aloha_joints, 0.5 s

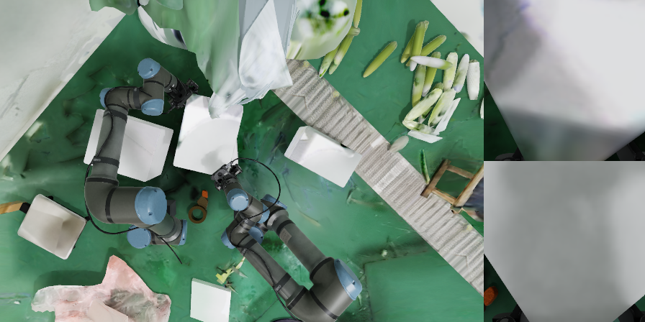R joints -39 -53 -155 -45 88 10, 280 -131 359, 24 22 -94, 65 -76 -1, 77. L joints -90 -122 -82 -79 71 138, 617 29 351, -26 -33 -91, -70 71 -6, 77. Camera 452 -213 1565, -10 0 -99, 1 -100 0
[-1.570, -2.138, -1.435, -1.386, 1.238, 2.411, 0.87, -0.675, -0.918, -2.706, -0.778, 1.535, 0.175, 0.88]

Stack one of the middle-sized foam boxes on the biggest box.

[-1.572, -2.130, -1.422, -1.414, 1.235, 2.410, 0.74, -0.677, -0.902, -2.684, -0.801, 1.532, 0.172, 0.74]
